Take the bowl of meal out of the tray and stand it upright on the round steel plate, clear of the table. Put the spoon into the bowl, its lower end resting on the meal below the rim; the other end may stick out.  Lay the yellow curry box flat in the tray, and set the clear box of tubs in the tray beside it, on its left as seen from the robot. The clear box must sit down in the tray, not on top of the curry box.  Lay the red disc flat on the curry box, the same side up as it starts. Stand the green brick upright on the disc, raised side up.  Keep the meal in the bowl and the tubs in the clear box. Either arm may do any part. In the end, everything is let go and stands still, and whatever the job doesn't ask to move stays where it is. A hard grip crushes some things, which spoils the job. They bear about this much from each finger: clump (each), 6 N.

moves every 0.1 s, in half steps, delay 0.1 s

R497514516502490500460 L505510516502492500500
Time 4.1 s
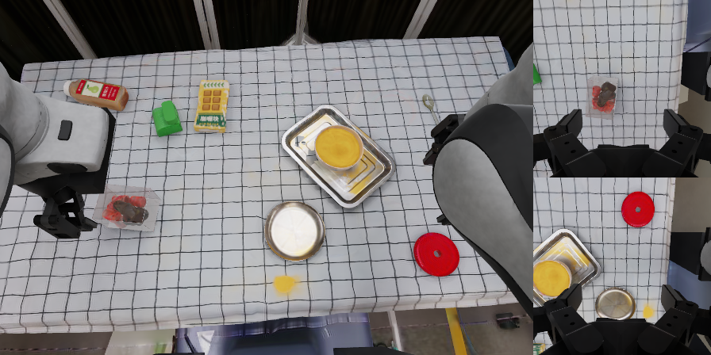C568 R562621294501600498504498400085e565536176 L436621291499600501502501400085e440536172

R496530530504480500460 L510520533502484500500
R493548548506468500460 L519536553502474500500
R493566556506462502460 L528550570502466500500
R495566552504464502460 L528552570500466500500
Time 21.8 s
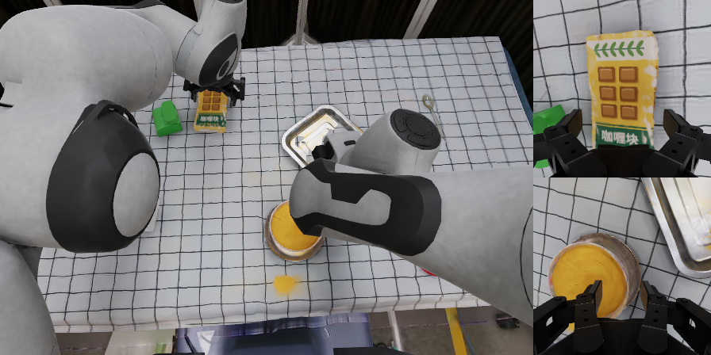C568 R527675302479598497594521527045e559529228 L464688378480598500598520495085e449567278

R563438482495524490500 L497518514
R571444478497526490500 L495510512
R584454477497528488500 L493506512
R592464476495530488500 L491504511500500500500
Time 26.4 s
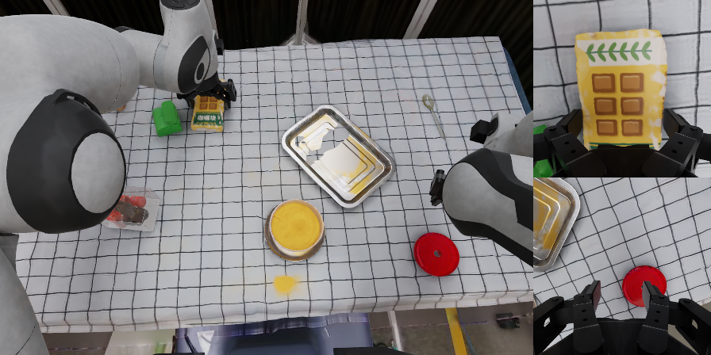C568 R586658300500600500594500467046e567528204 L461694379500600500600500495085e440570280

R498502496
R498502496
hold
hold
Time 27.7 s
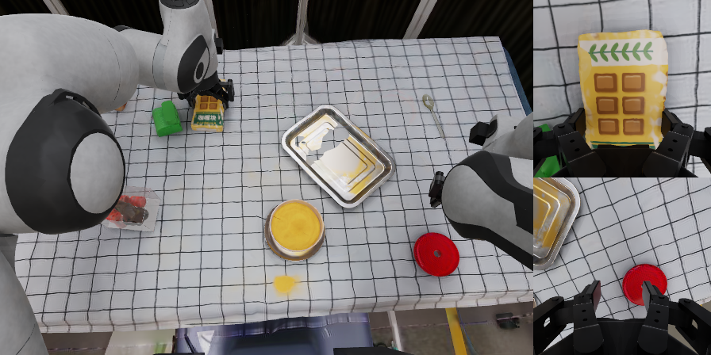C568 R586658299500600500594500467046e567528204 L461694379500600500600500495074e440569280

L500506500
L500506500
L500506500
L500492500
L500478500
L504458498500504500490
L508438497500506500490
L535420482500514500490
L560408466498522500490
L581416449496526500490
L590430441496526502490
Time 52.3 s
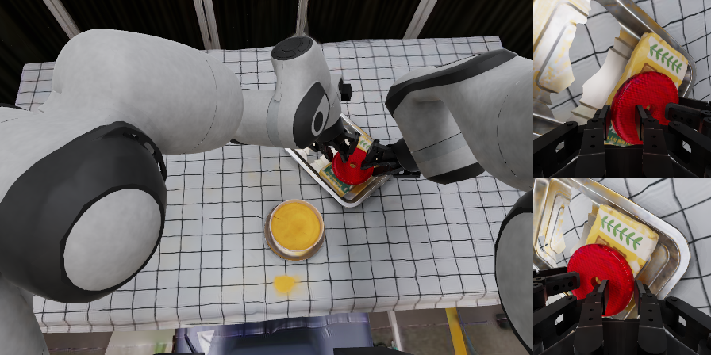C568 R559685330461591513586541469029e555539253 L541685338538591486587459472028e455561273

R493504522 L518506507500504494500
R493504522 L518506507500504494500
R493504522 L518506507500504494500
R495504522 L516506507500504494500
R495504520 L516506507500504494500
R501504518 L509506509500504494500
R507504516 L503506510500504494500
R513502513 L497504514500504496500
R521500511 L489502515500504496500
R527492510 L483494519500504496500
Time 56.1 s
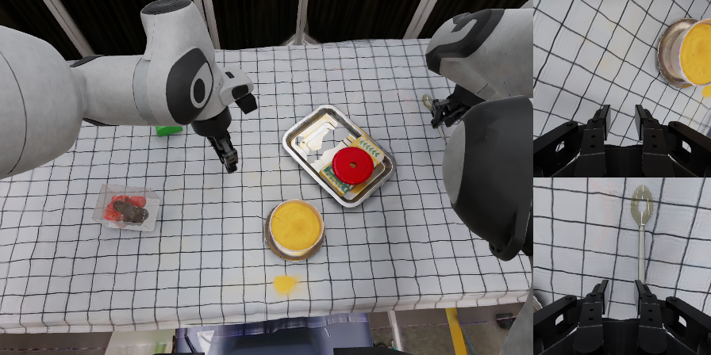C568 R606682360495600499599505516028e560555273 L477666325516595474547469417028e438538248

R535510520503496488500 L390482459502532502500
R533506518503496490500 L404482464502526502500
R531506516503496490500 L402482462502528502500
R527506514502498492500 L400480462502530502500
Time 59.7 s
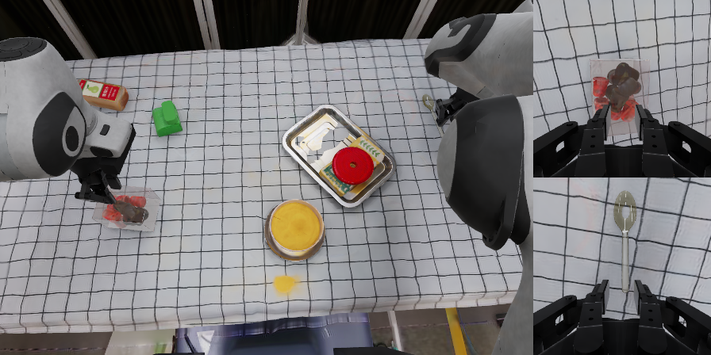C568 R610684362500600500598500519028e561558276 L421665309498598479491479403028e436530229

L506502502
L504502502
L504502502
L504502502
L504502502
L504502502
L504502502
L504502502
L504502502
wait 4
R502506502
R504512502
R504514502
R504520504
R504524506
R504526506500498500500
R503530508
R505534510
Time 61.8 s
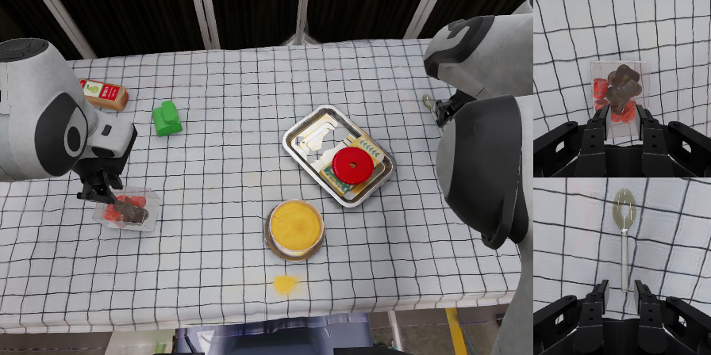C568 R610685362500600500598500519028e561558276 L421666309498598479491479403028e436530229

R505532510
R507532512
R507532514500496502500
R507530516
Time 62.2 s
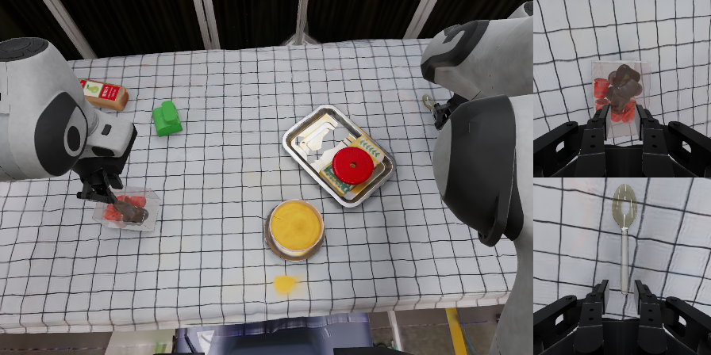C568 R611687361501600499598499519028e561560277 L421666309498598479491479403028e436530229

R507532518
R507532520
R507530520
R507530520
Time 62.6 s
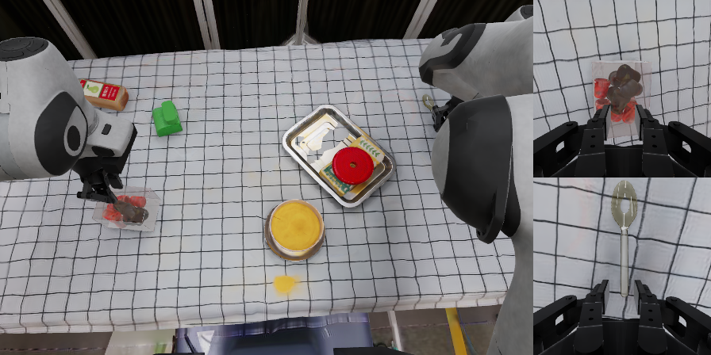C568 R611689362501600499598499519028e561561278 L421666309498598479491479403028e436530229

R507528518
R505528518
R505528518
R505528518
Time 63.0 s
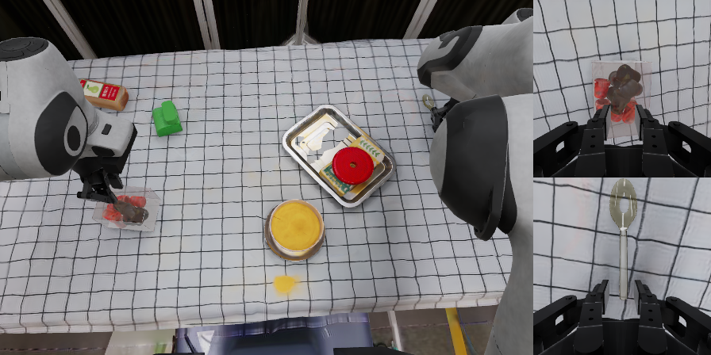C568 R611691362501600499598499519028e561562279 L421666309498598479491479403028e435530229

R505528518
R505528516504496504500
R505528516504496504500
R503526516504496504500
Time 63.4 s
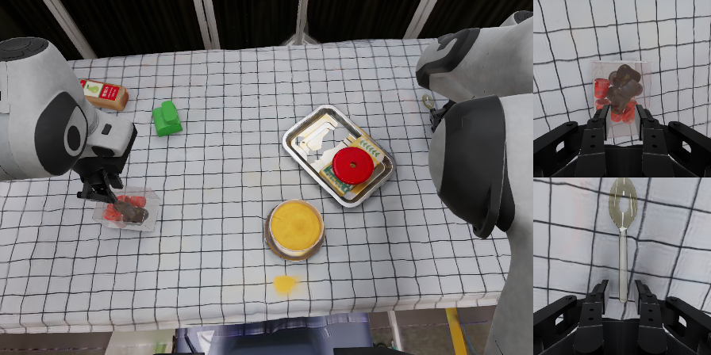C568 R611693362502600499598499519028e561562279 L421666309498598479491479403028e435530229

R503522516502496504500
R503520516502496504500
R503518518502496504500
R503518518502496504500
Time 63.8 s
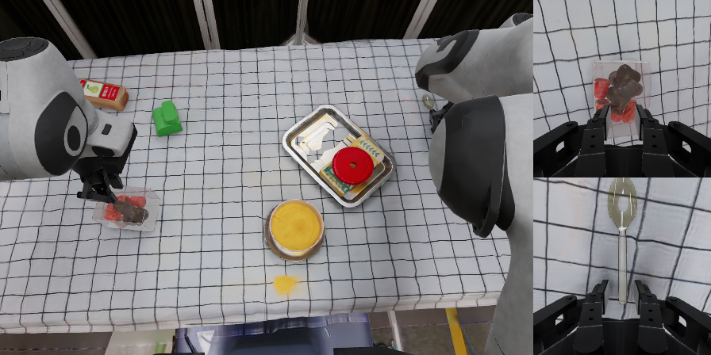C568 R611693362502600499598498519028e562563280 L421666309498598479491479403028e435530229

R503518516502496504500
R500500500500500500500
hold
hold
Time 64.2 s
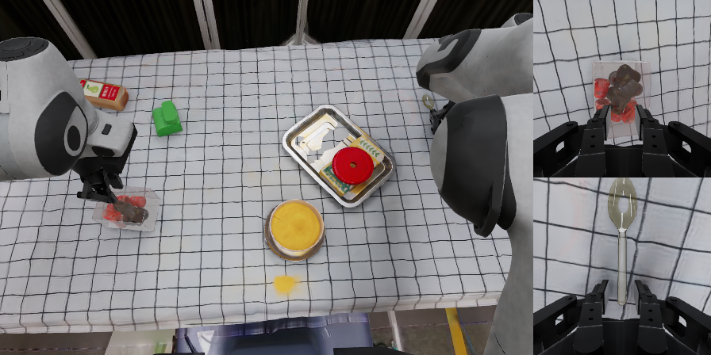C568 R611693362501600499598499520028e562563280 L421666309498598479491479403028e435530229

R498498498
R498498498
R498498498500500500472
R498498498500500500472
R500498498500500500475
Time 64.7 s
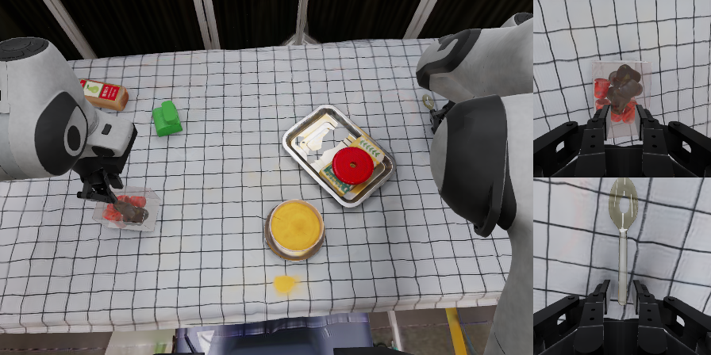C568 R611693362501600499598499520020e562563280 L421666309498598479491479403028e435530229

R500498496500500500484
R500498496500500500493
R500498496500500500493
R500498496500500500493
R500498496
R500498496
R500500496
hold
R498484498
R498470498
R492450494498498500493
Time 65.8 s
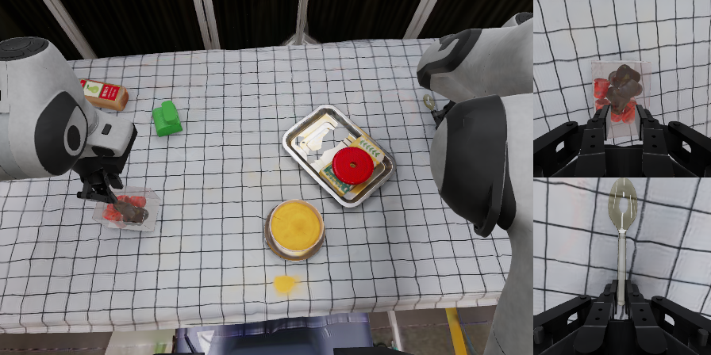C568 R612693362501600499598499520008e562563279 L421666309498598479491479403028e435530229

R487432489498496500493
R460418461494490502493
R436410434492486501493
R421422417492486501493
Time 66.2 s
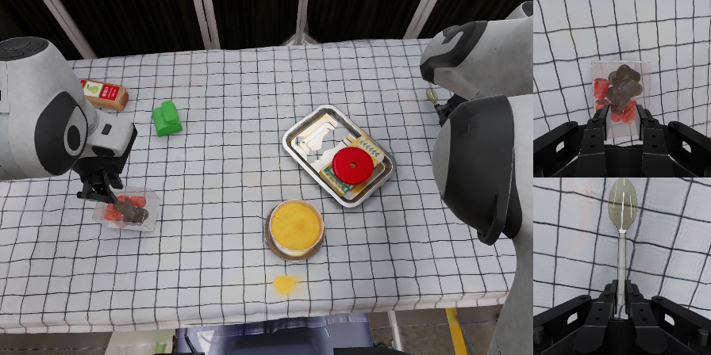C568 R610686362502600500597498522008e560558276 L421666309498598479491479403028e435530229

R414438408492488501493
R416452407492490501493
R440466426494494500493
R444472430494494498493
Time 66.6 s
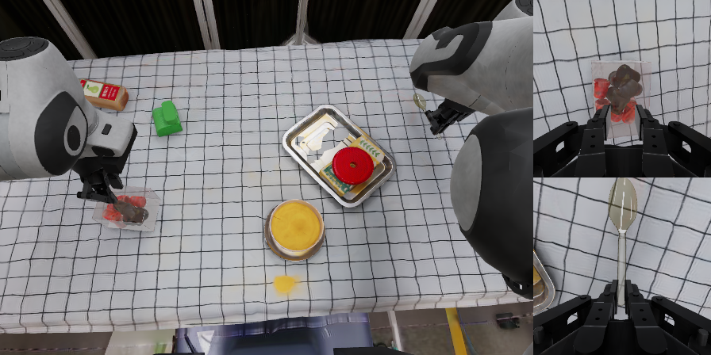C568 R599678352501600497595500530008e557548266 L421666309498598479491479403028e435530229

R446474431496494496493
R438474428496492496493
R449476443498494496493
R445474442500494496493
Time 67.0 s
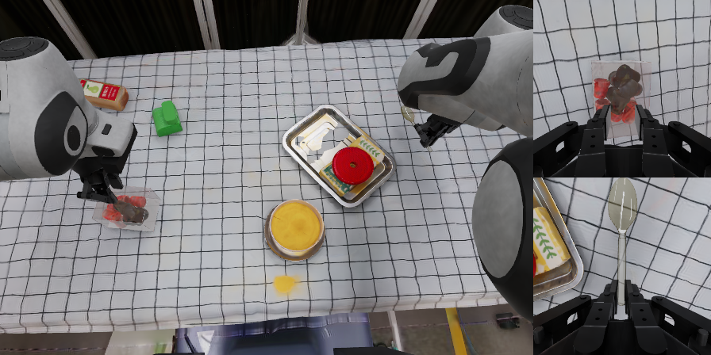C568 R590676343502600494594501535008e556543259 L421666309498598479491479403028e435530229

R446472438500494496493
R440472432498492496493
R451474445
R447474445500494498493
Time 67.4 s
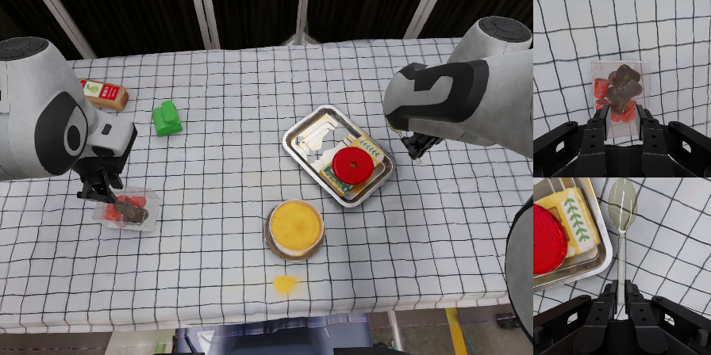C568 R580674333503600491592501540008e556537250 L421666309498598479491479403028e435530229

R445474442502494496493
R440472436500494496493
R451476449
R447474447502494498493
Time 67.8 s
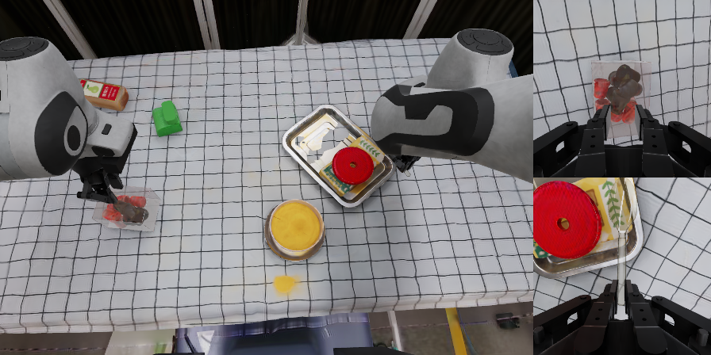C568 R573673326504599490590501544008e558534244 L421666309498598479491479403028e435530229

R447472445502494498493
R440472438502492496493
R449474451502494498493
R445474448502494498493
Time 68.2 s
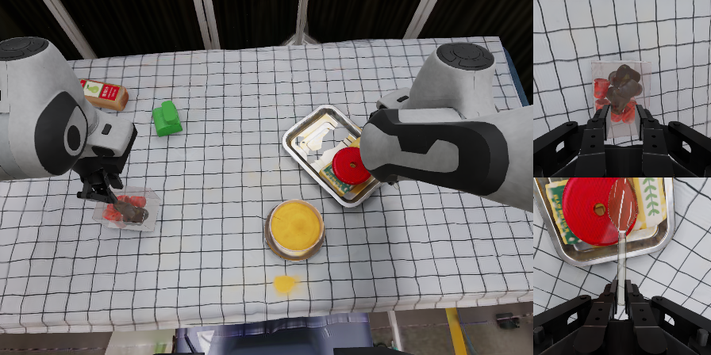C568 R565672318505599489588501548008e561531237 L421666309498598479491479403028e435530229

R443472446502494496493
R438472438500494496493
R451472449500496496493
R449472447500494496493
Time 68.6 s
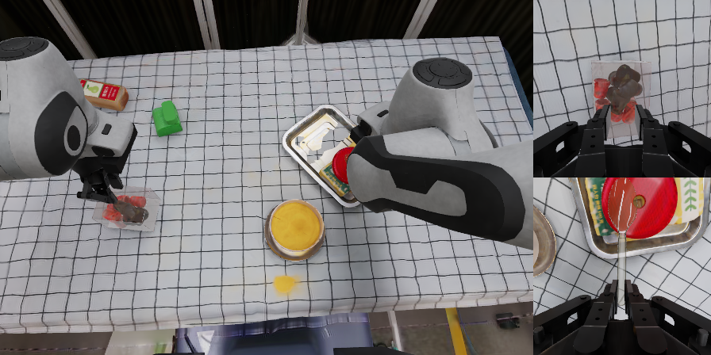C568 R556670310506599489585501552008e564530230 L421666309498598479491479403028e435530229

R449470445498494496493
R442468436498492494493
R455472449500496494493
R453472449500494494493
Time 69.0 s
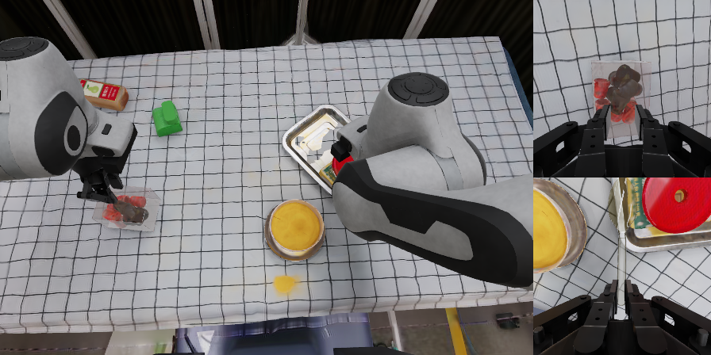C568 R547669301506599487583502556008e567529224 L421666309498598479491479403028e435530229

R451474445500494494493
R446476438500492494493
R459478453500496492493
R457484451500494492493
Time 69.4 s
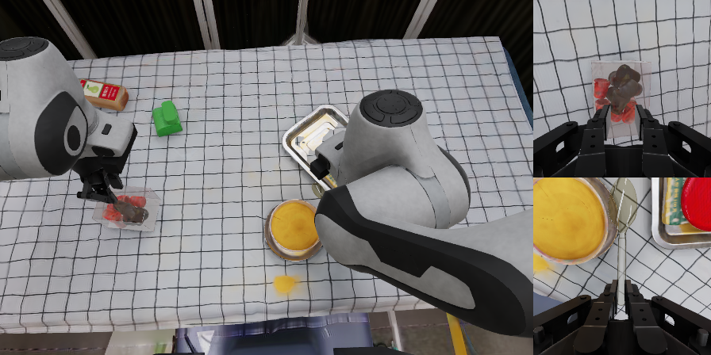C568 R538668292507599486580503560008e569528219 L421666309498598479491479403028e435530229

R457490451500494492493
R457494453500494492493
R462506460500496494493
R470512468502498494493
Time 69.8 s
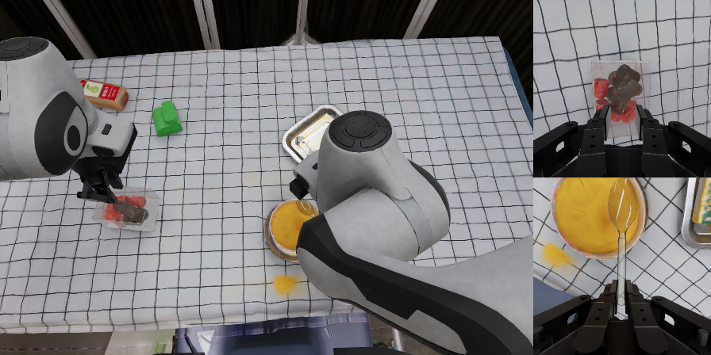C568 R532668285510598485577502564008e569528218 L421666309498598479491479403028e435530229

R477516479
R483512491502502496493
R488516499
R490518507
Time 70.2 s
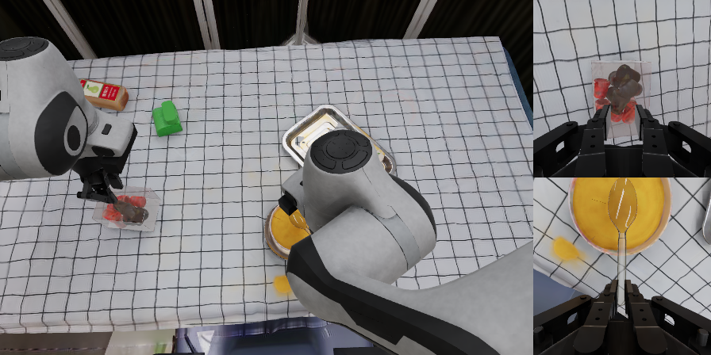C568 R529671280511598485575502566008e568528218 L421666309498598479491479403028e435530229

R491520509
R491520509504502498493
R493520510
R493520510
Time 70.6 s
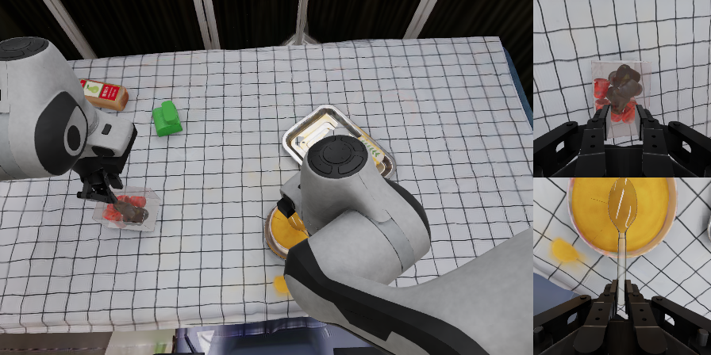C568 R529674280512598485575501566008e566528220 L421666309498598479491479403028e435530229

R493520510
R493514510
R493508512
R493502512
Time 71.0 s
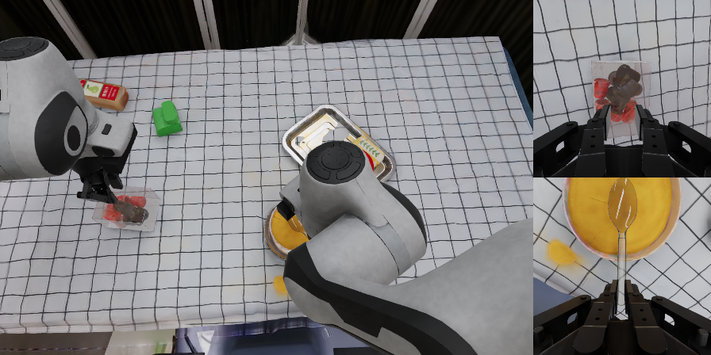C568 R529676280512598485575501566008e564528222 L421666309498598479491479403028e435530229

R491500511
R491498511
R491498511
R493500512
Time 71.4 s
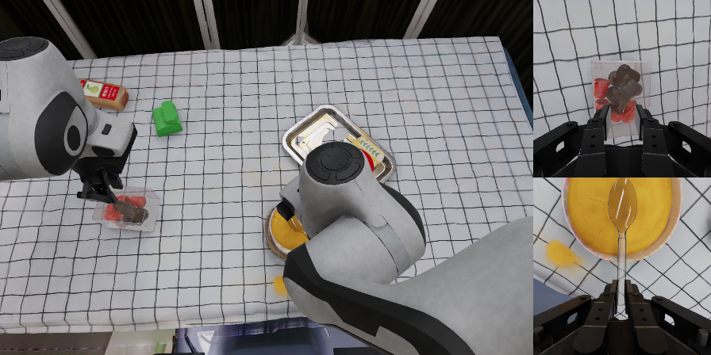C568 R528676280512598485575501566008e564528222 L421666309498598479491479403028e435530229

R495500510
R498500508
R500500506
hold
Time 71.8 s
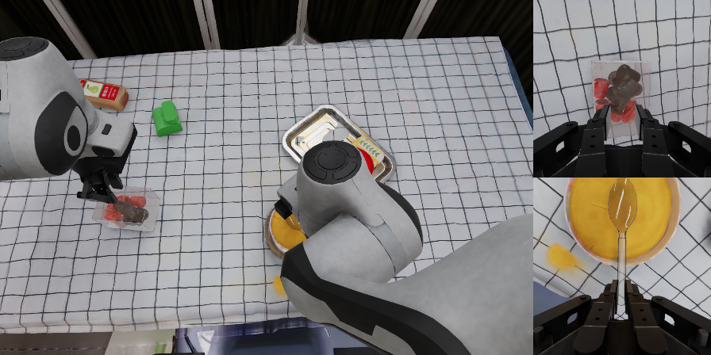C568 R527676281512598486575500566008e563528222 L421666309498598479491479403028e435530229

hold
hold
hold
hold
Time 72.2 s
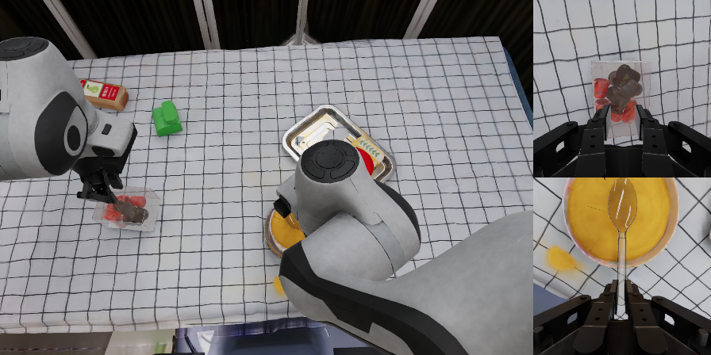C568 R527676282512598486576500566008e562528223 L421666309498598479491479403028e435530229

R502498500500500500540 L498510498500500500540
R502496500500500500540 L498518498500500500540
R502484498500500500540 L498528498500500500540
R502472498500500500532 L498538498500498500540
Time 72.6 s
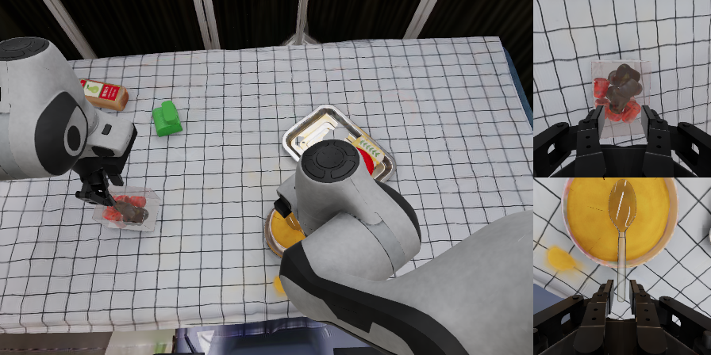C568 R527676282512598486576500565023e563528223 L421666309498598478491478403045e435530230

R500450498504502502523 L500546500502498498536
R498428494508504506514 L500550502502498498526
R493406490511504511505 L498548502502498498517
R489394483515506513500 L496544502502498498507
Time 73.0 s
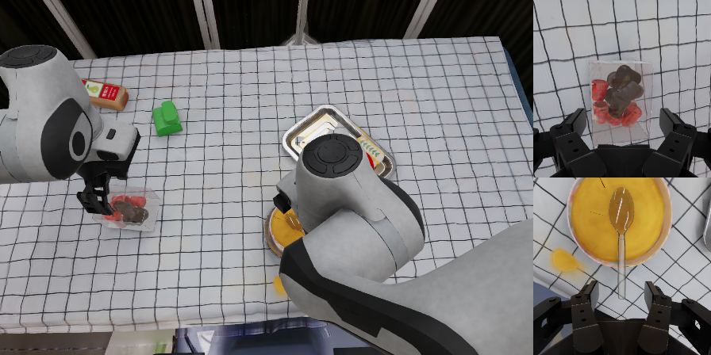C568 R526672283510599488577500564050e566528219 L421670308498597477492477403081e434531232

R489394477517506513500 L496538502
R498422474513504509500 L496530502
R500444470515502509500 L496530500
R498462470515504509500 L496532496
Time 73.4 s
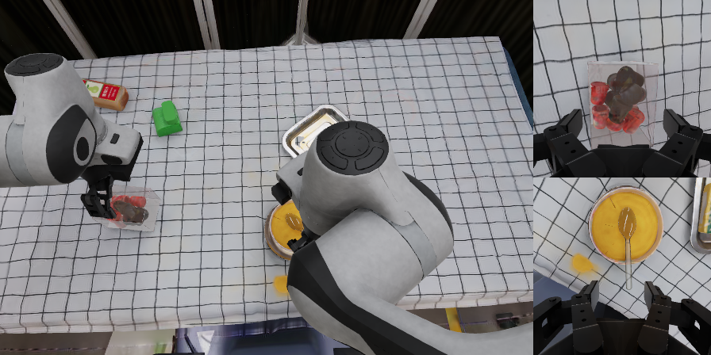C568 R522658283504600494579501561050e577529207 L421673308498597477492477403085e432532235

R502478472512502507500 L495532490506500498500
R505486478508500504500 L495530484506500498500
R509494485506498502500 L495528482518500499500
R509498491 L493526484528500498500
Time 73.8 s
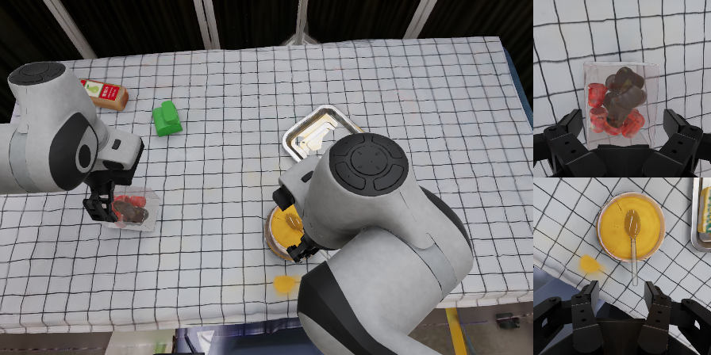C568 R521655280500600498580501560050e582531200 L421676307498598478492478403085e432532236

R508500493 L493526486530500498500
R508500493 L493520484526500498500
R506498492 L493516486522500497500
R504498494 L493514490520502497500
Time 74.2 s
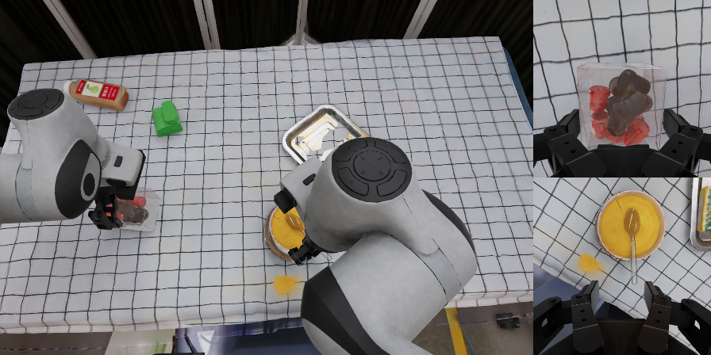C568 R522655280501600499580500560050e583531199 L421681306499599489493489401085e432532235

R502498498 L491514491518502497500
L490516493516502497500
L490512493512502497500
L490510493508502497500
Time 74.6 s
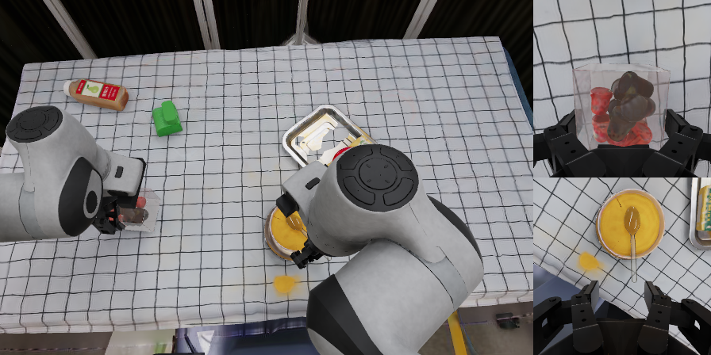C568 R523654279500600500580500561050e585532197 L422683306499600496492496400085e432532235

L490506493506500496500
L490506495506500496500
L490506495504500496500
L490506495
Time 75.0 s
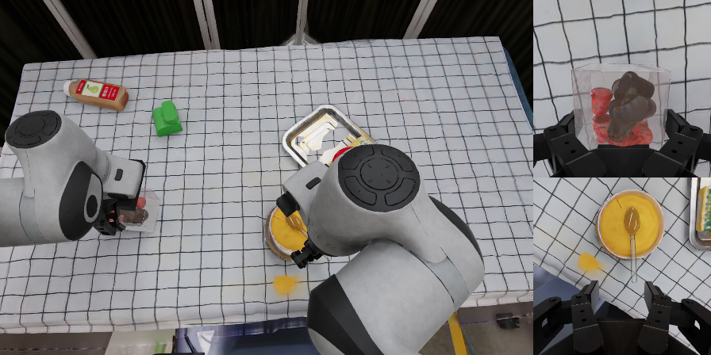C568 R523654279500600501580500560050e585532197 L421683305499600498493498400085e432532235

L490504495
L494504496
hold
hold
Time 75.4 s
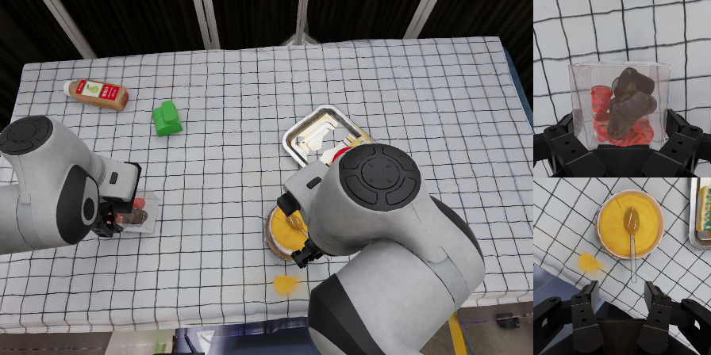C568 R523654279500600500580500560050e585532197 L420684305500600499492499400085e431532234

hold
hold
hold
hold
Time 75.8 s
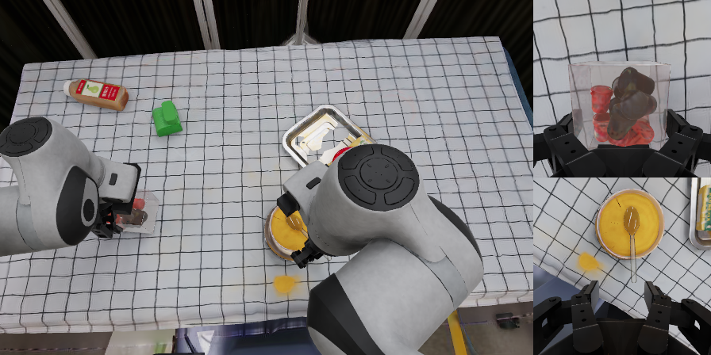C568 R523655279500600500580500560050e585532198 L420684305500600499492499400085e431532234

hold
hold
L502500502500500500460
L502500502500500500460
L502500502500500500460
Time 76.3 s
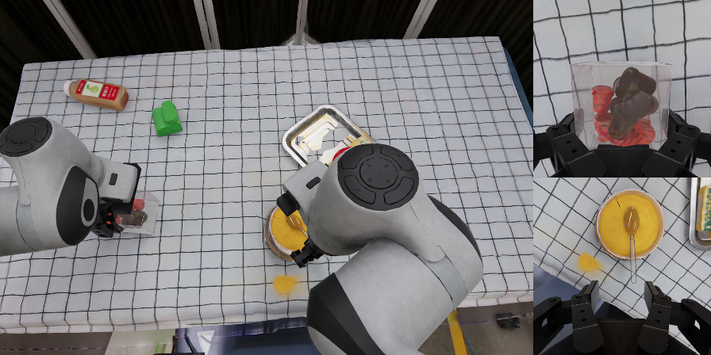C568 R523655279500600500580500560050e585532198 L420684305500600499492499400080e431532234

L502500502500500500460
L502500502500500500460
L502500502500500500460
hold
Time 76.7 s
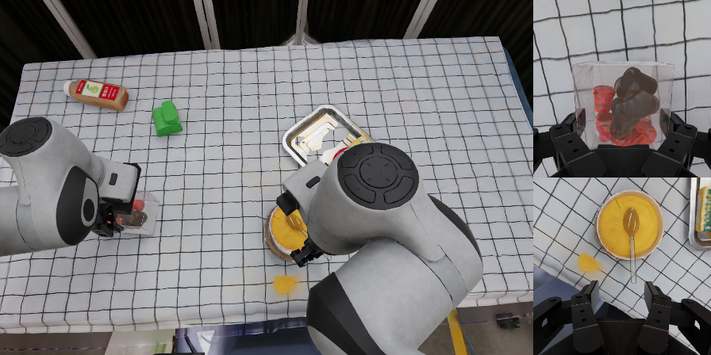C568 R522655279500600500580500560050e585532198 L420684305500600499492499400078e431532234

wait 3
L502486502
L502474502
L504456502
L506438502500498500490
L522426507500492502490
L537418512500490504490
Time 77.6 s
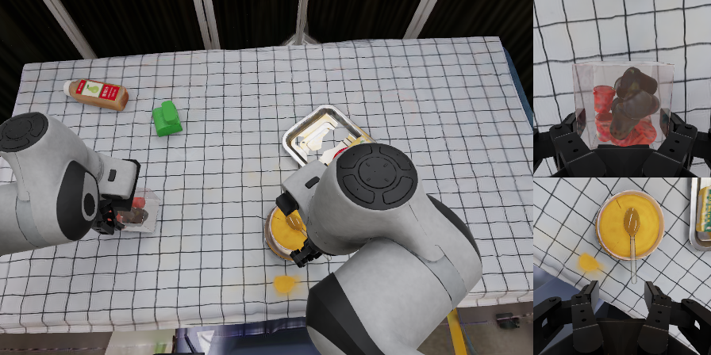C568 R522655279500600500580500561050e585532198 L421681306502600500494500400078e433531232

L559426520500486504490
L575438525500482504490
L569452522498482502490
L573464525498480502490
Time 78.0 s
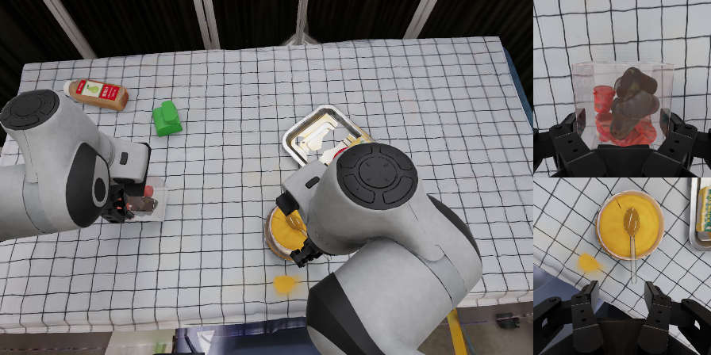C568 R522655279500600500580500560050e585532198 L430672310501600501498501400078e438530226

L572472527498478502490
L566478526498478502490
L572482531498478502490
L576488533496478502490
